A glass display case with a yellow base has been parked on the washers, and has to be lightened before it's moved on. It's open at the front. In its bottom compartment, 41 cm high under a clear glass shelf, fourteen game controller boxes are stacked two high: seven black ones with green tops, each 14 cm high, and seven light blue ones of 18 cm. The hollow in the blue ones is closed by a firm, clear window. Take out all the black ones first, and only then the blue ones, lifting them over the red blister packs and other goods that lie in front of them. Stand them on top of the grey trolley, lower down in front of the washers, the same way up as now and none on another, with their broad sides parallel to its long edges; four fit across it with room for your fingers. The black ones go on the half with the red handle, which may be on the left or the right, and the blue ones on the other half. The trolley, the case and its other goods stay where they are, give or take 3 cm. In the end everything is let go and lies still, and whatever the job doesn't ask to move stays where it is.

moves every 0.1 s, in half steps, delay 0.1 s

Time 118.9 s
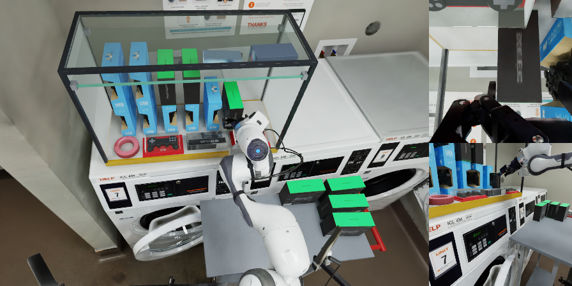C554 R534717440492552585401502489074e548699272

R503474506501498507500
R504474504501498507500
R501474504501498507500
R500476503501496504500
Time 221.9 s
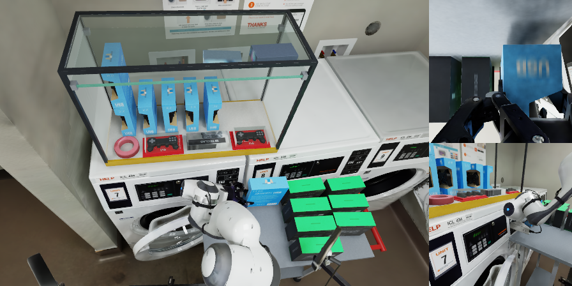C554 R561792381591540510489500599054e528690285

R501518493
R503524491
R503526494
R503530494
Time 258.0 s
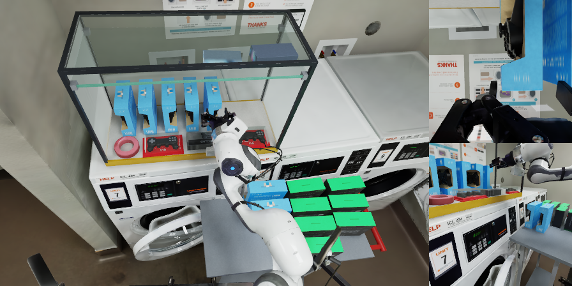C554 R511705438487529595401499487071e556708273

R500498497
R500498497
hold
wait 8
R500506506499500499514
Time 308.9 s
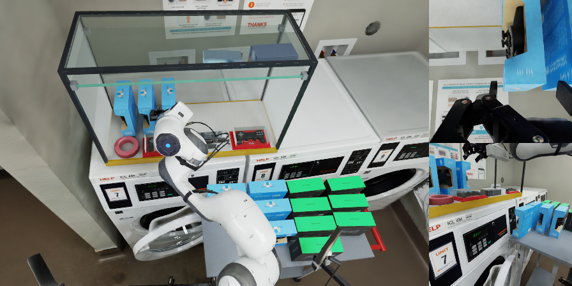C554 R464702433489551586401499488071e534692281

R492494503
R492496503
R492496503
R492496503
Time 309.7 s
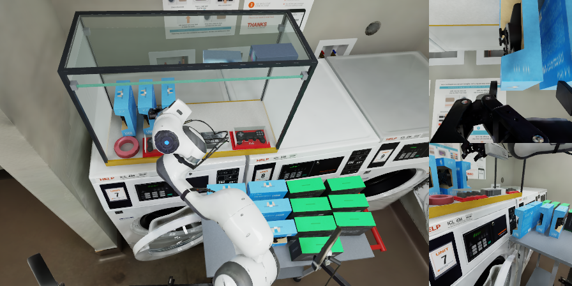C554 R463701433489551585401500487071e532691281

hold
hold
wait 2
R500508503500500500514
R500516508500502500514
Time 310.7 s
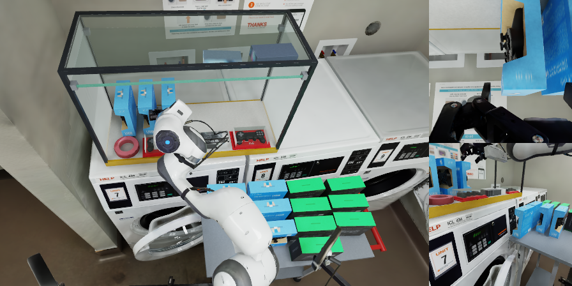C554 R463704435489552584401500487085e531691282

R497504517
R497504517
R500504517
R499504518
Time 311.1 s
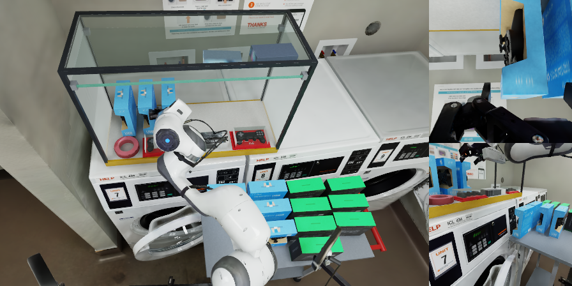C554 R463705437489553584401499487085e531692284

R499504518
R499504518
R499504521
R499506524
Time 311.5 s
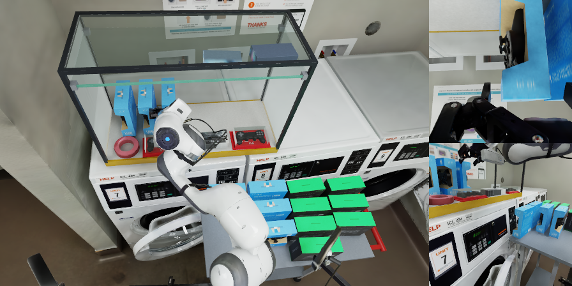C554 R462707439489553584401499487085e530692286

R499508527
R497508528
R497508525
R499506524
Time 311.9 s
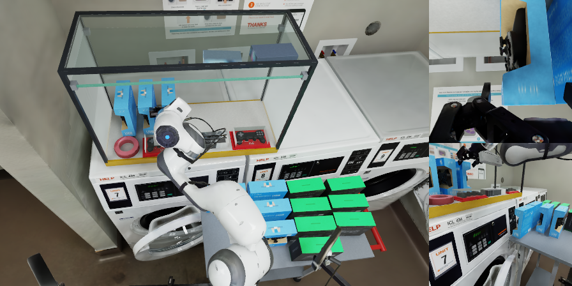C554 R462708442489553584401499488085e528693288

R499506524
R499504521
R497504520
R497506520
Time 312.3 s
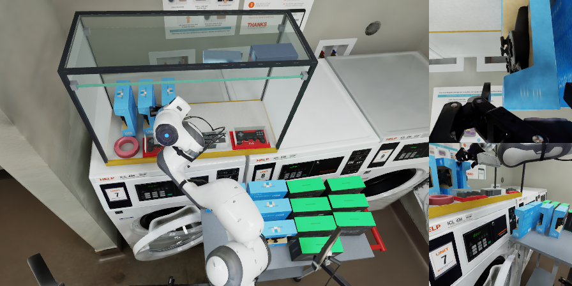C554 R462710444490553584401500488085e527694290

R499504516503500500486
R499504513504500501486
R499502510504498501486
R497502509
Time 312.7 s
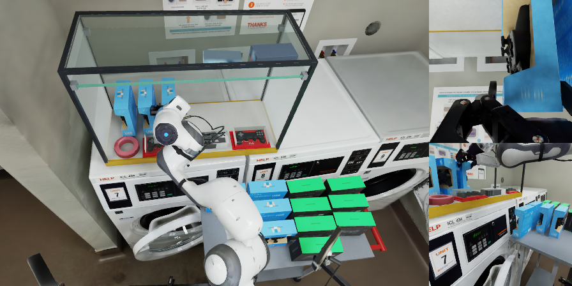C554 R462710445490553584401500489072e527694291

R497502509
R499502507
R497502509
R497502506
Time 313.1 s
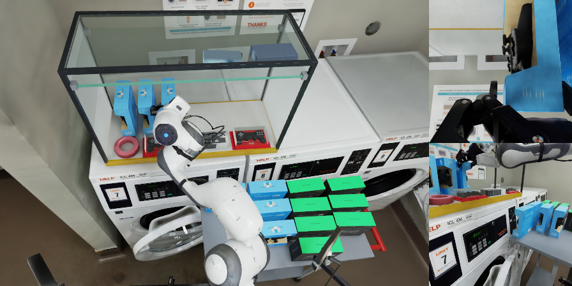C554 R462710446491552585401502488071e527694291

R496502504
R494500500
R496496499
R499496496500502500460
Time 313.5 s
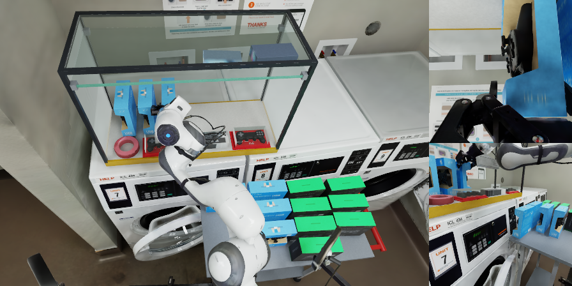C554 R462711447489552585401500487071e528696293

R500496497499502499460
R503498497500502497460
R504500499500502497460
R504500499500502497460
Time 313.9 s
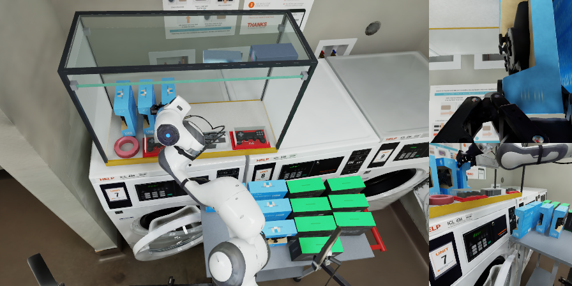C554 R461710447488551585401499487056e528696293

R504500499500502497460
R504500499
R504500499
R504500499
R504500499
R504500499
R504500499
R504500499
R504500499
hold
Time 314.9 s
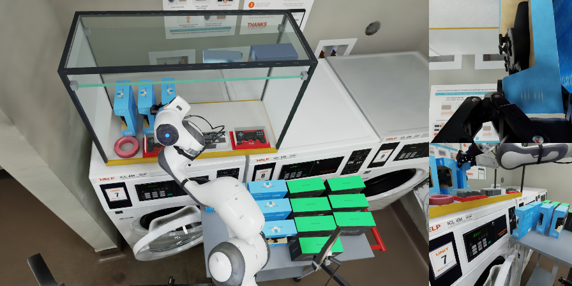C554 R461710447489551585401500487056e528696293

hold
hold
hold
R503490497
R503480494
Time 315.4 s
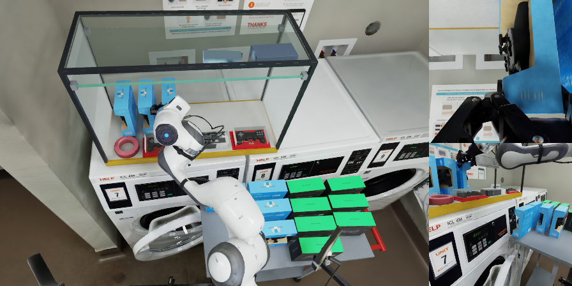C554 R462710446490552585401500488056e528696293

R501460493
R496442493
R493422490
R490412490
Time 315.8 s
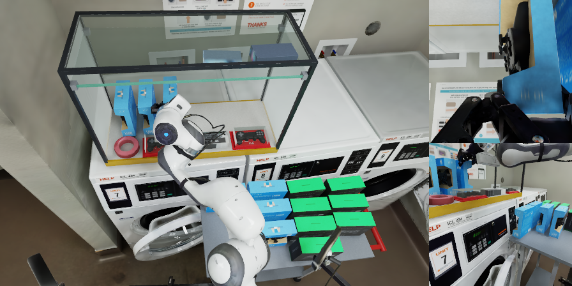C554 R463707446492551586401501490056e528695292

R493424473
R495438456497494503490
R499458432496494501490
R503472411497494500490
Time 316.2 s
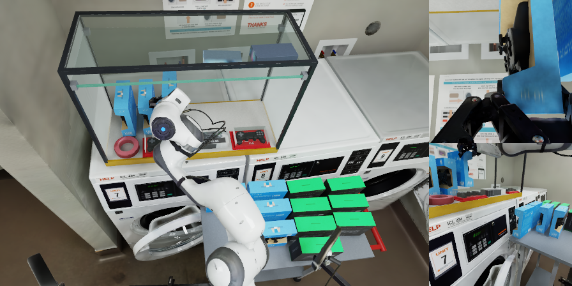C554 R463696443493550586400500491056e527693289

R503486408497494500490
R503492402
R502496398496500501490
R500492394e530482412
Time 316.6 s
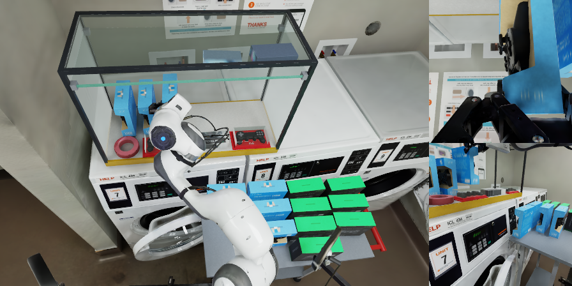C554 R465693431493550586400502491056e532690279

R498492411497500506490
R498488411497504506490
R501486408497510506490
R502480398499514507490
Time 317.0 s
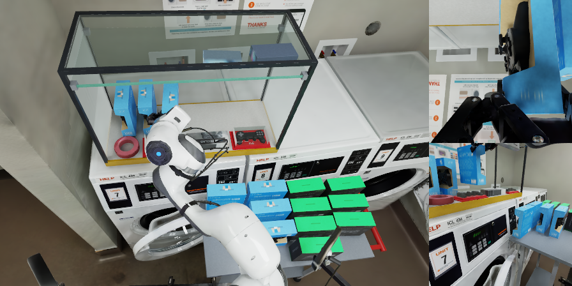C554 R467693419497551586400503495056e535687268

R499478415499510507490
R502474412500514506490
R508472409501522507490
R508470412501522507490
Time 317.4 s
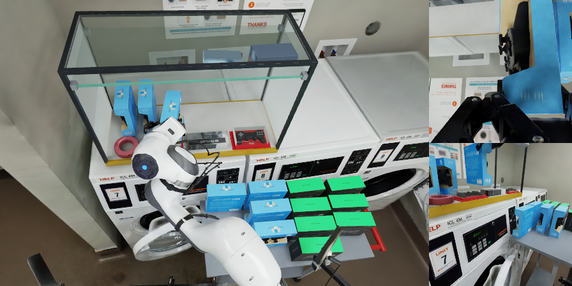C554 R468692407506552585400503506056e534685260

R510468404503530506490
R515470399504536504490
R512472422504528504490
R513478421504530504490
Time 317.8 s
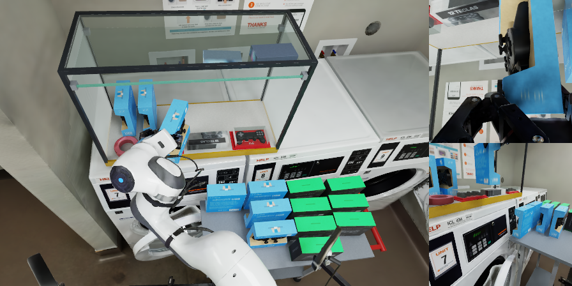C554 R469691394522552582403503524056e533683253

R518484416504536504490
R515486436504528504490
R513494429504530501490
R516502423504534501490
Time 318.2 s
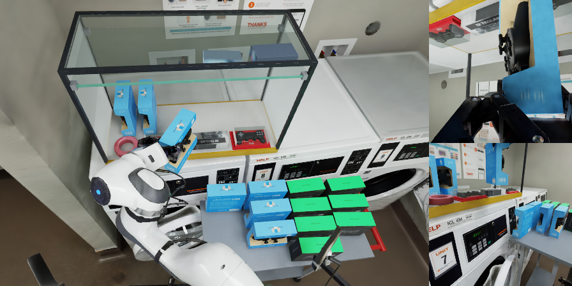C554 R472690384537550578409502542056e530682248

R516504429503530503490
R516510423503530503490
R519518421501532504490
R520520422500530503490
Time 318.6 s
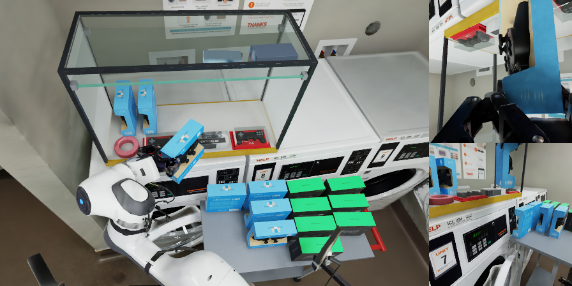C554 R475693374551548572418501558056e528681245

R523526419500532503490
R525532418500532503490
R525534421500532503490
R528540421500532503490e481496473
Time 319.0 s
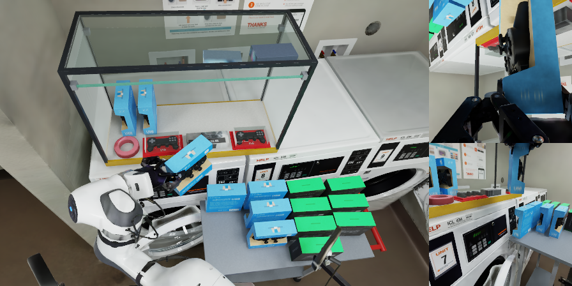C554 R480698363564546561431501572056e525680243

R530544421499534501490
R532546425499534501490
R535550428499534501490
R535556433497534503490
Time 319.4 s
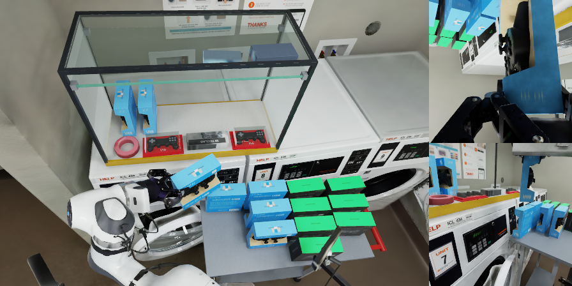C554 R485706352575544549446500584056e522679240

R536560435497534503490
R538568444497532506490
R538572453497530506490
R532568462497526506490
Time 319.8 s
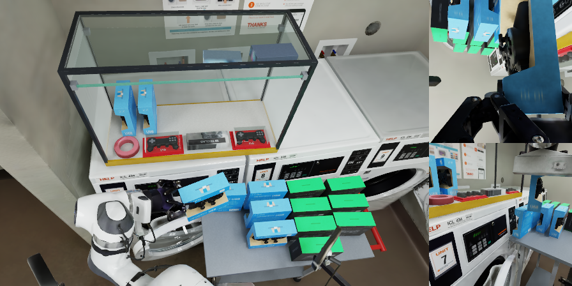C554 R492716345583544535462500592056e519678240

R529574479496522507490
R528578494494520509490
R527584504493518510490
R516564507494512511490
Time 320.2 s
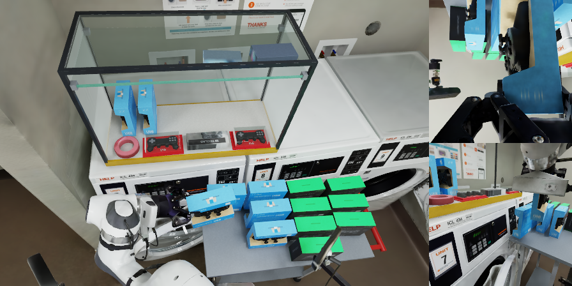C554 R498727342587543524474499596056e517677241

R514564511494510511490
R513566515496508513490
R516578518496508513490
R511560511494506511490
